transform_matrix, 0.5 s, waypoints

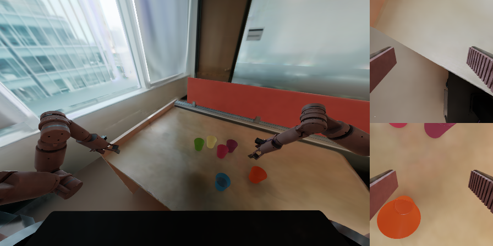R 449 -413 152, 38 5 -92, 63 -74 22, 81. L 439 437 161, 29 -2 -96, 1 -100 2, 81. Base. Camera 56 2 675, 80 0 -61, 0 -100 0
right matrix: 0.676 0.632 0.381 0.449 0.668 -0.742 0.045 -0.413 0.311 0.224 -0.924 0.152; gripper: 0.081
left matrix: 0.956 0.007 0.294 0.439 0.013 -1.000 -0.017 0.437 0.293 0.020 -0.956 0.161; gripper: 0.081
base: 0.000 0.000 0.000

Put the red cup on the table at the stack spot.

right matrix: 0.935 0.272 0.226 0.370 0.256 -0.962 0.097 -0.454 0.244 -0.033 -0.969 0.129
left matrix: 0.956 0.008 0.295 0.439 0.014 -1.000 -0.017 0.437 0.294 0.021 -0.955 0.161
